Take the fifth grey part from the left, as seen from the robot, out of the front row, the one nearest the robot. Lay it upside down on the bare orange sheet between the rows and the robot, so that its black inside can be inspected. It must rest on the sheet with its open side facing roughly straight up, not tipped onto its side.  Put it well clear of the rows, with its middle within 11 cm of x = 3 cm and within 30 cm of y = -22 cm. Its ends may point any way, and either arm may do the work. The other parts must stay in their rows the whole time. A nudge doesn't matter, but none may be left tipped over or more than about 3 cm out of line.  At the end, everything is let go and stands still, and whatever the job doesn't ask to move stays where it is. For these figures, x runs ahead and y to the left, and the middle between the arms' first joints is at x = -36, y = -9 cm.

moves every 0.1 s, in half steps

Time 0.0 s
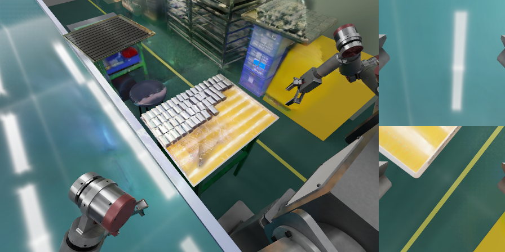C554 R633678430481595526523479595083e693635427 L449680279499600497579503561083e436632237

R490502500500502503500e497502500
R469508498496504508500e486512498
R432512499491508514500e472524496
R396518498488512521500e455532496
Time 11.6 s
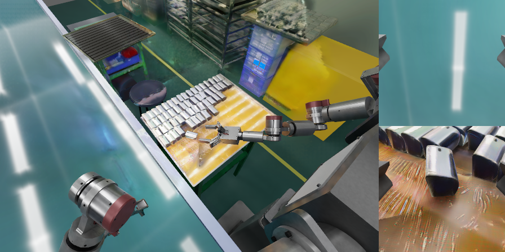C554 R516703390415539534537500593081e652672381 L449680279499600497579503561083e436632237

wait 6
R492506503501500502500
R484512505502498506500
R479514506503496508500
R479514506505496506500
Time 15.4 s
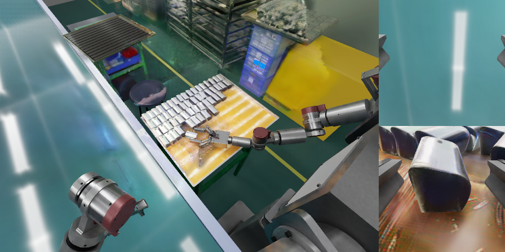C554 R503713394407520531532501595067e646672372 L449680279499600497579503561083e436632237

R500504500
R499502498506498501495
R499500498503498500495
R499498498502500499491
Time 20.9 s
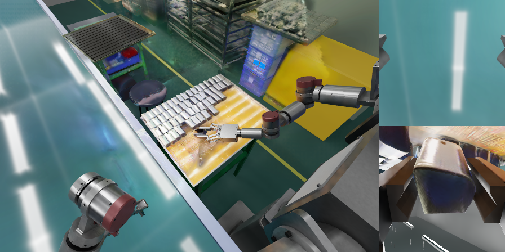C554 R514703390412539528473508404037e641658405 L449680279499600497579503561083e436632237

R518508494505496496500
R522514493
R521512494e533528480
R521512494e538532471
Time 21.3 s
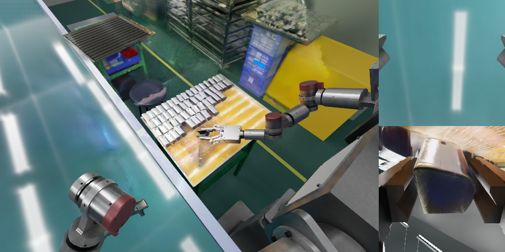C554 R518704389413540528474510404037e646662403 L449680279499600497579503561083e436632237

R525518494
R522514493
R520512493
R512508496e530524470
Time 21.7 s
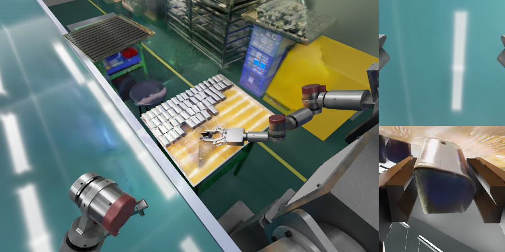C554 R521706387412539528474510404037e651665400 L449680279499600497579503561083e436632237

R512506499499500498500e534528465
R518514494
R515512494
R509504498
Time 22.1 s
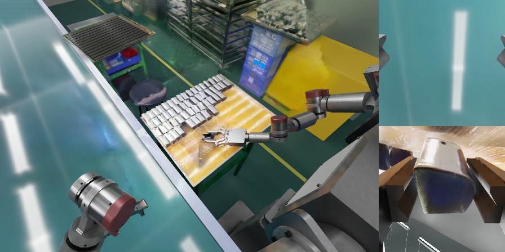C554 R524708387413541528474509404037e656668396 L449680279499600497579503561083e436632237

R509504498e519514476
R508508497e522516469
R511512494
R509508496
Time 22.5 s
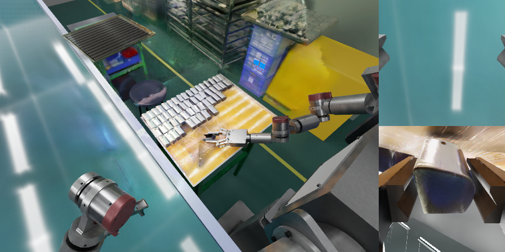C554 R526709387413540528474509404037e660670393 L449680279499600497579503561083e436632237

R506506498
R504506499
R503506498e510508483
R503504498e510508480
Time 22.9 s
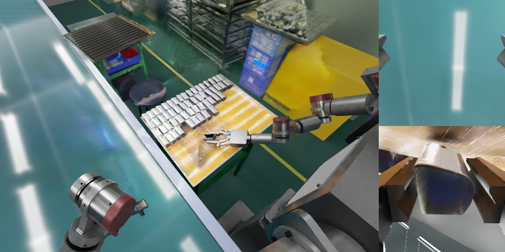C554 R527710387413540528474510404036e662671391 L449680279499600497579503561083e436632237

R506506498
R504504499
R503504498
R503504498
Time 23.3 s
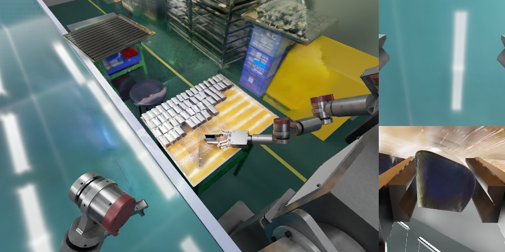C554 R527711386413540528474509404035e663672390 L449680279499600497579503561083e436632237

R502504499
R502504499
R502504499
R503504500
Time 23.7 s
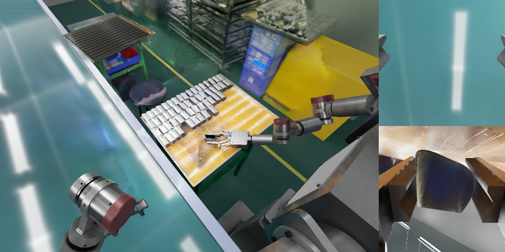C554 R528711386413540528474509404035e663672390 L449680279499600497579503561083e436632237

R503504500e508504487
R502504499e506506485
R503506498
R503504498
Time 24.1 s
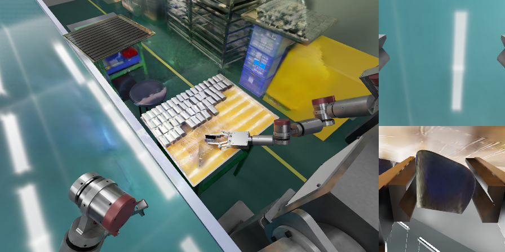C554 R528713386413540528474510404035e664673388 L449680279499600497579503561083e436632237

hold
hold
hold
hold
R500500500500500500531
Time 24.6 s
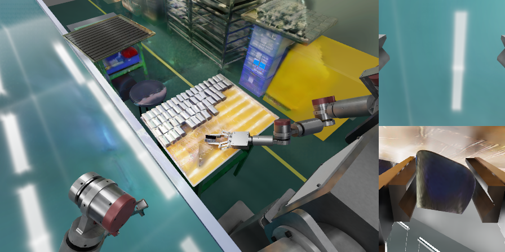C554 R529713386413540528474510404040e665673388 L449680279499600497579503561083e436632237

R500500500500500500531
R500500500500500500519
hold
hold
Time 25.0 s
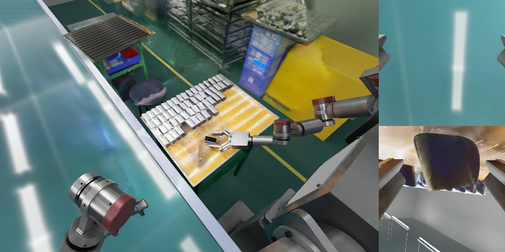C554 R529713386413540528474510404065e665673388 L449680279499600497579503561083e436632237

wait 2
R502492499
R506484498
R510478497
R513476498
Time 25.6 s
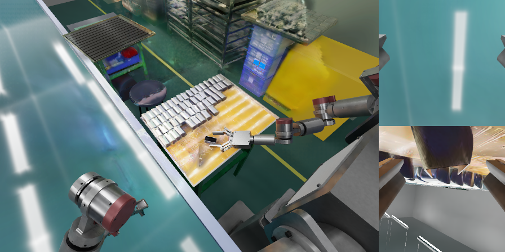C554 R530709384412540527474509404065e665673388 L449680279499600497579503561083e436632237

R513478498
R507488500
R510488497
R515482496
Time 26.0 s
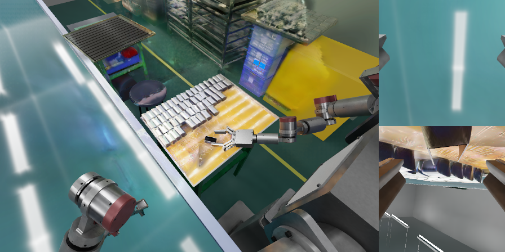C554 R532705384412540527474509404065e667672389 L449680279499600497579503561083e436632237

R516480495
R516480495
R518480497
R518480497
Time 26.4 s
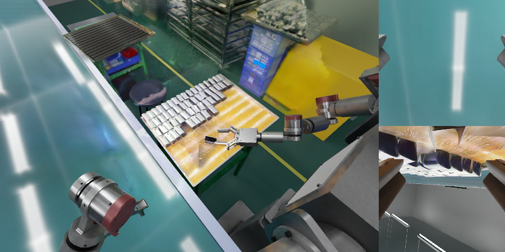C554 R535700383412540527474509404065e669672390 L449680279499600497579503561083e436632237

R516480495
R516480495
R512488499
R506496501
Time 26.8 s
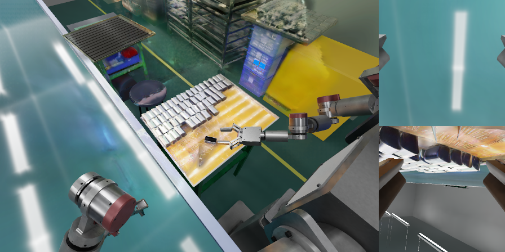C554 R538697382412540527474509404065e670672390 L449680279499600497579503561083e436632237

hold
hold
hold
hold
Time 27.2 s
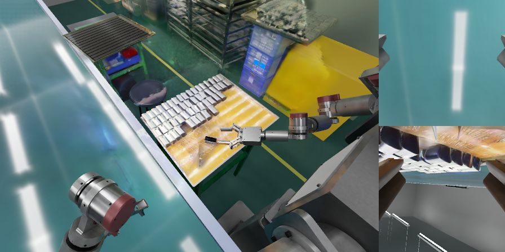C554 R538697382412540527474509404065e670672390 L449680279499600497579503561083e436632237

hold
hold
hold
hold
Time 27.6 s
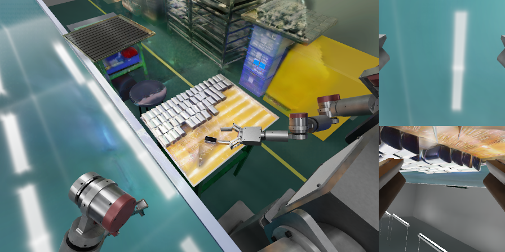C554 R538697382412540527474509404065e670672390 L449680279499600497579503561083e436632237

hold
hold
hold
hold
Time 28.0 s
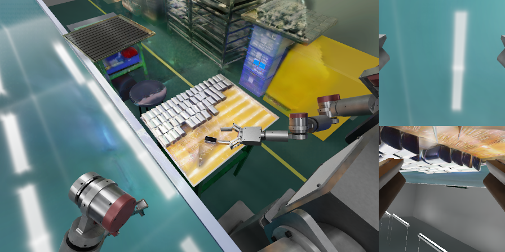C554 R538697382412540527474509404065e670672390 L449680279499600497579503561083e436632237

done
